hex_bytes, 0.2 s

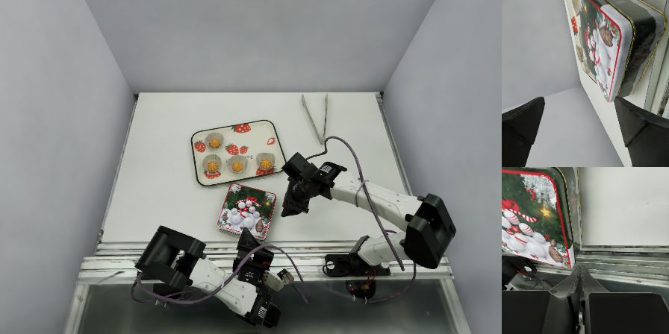R 108 844 321, -30 95 10, 91 31 -28, 0. L -17 825 223, 22 31 92, -12 95 -29, 83. Camera 952, 0 86 50, 100 0 0

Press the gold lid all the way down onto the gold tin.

80B7DD7768087F2800FFF800800800800800800000
